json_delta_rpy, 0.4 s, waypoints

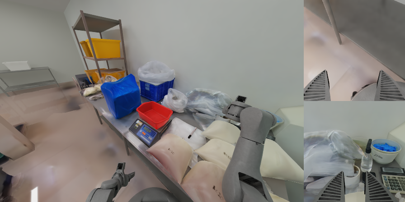R 569 -573 231, 62 -63 -47, -71 -70 0, 49. L 344 232 -226, 51 1 -86, 0 -100 -1, 119. Base. Camera 50 25 623, 86 1 -51, 1 -100 0

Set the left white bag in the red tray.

{"right": {"position": {"x": 5.6, "y": -57.8, "z": -72.9}, "rotation": {"roll": 10.3, "pitch": 9.7, "yaw": 0.3}}, "left": {"rotation": {"roll": 0.0, "pitch": 0.1, "yaw": 0.0}}}
